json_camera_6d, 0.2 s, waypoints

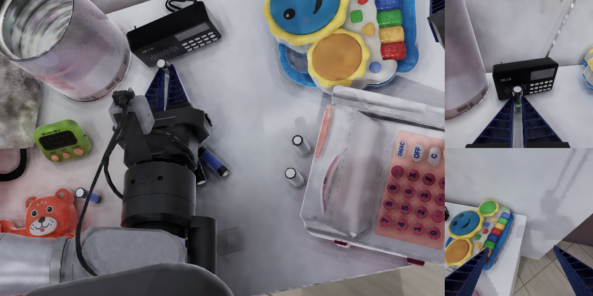R 267 -187 703, -14 -55 82, 87 -46 -16, 103. L -75 -102 920, -1 -90 44, 95 -14 -26, 13. Camera 835, -30 -24 -92
{"right": {"position": [0.267, -0.187, 0.703], "rotation": [-0.467, -0.698, -0.543, 0.873, -0.461, -0.159], "gripper": 0.103}, "left": {"position": [-0.075, -0.102, 0.920], "rotation": [-0.297, -0.419, -0.858, 0.955, -0.136, -0.265], "gripper": 0.013}}

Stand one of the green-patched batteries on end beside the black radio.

{"right": {"position": [0.267, -0.187, 0.703], "rotation": [-0.467, -0.698, -0.543, 0.873, -0.461, -0.159], "gripper": 0.103}, "left": {"position": [-0.070, -0.101, 0.922], "rotation": [-0.305, -0.423, -0.853, 0.952, -0.136, -0.273], "gripper": 0.030}}
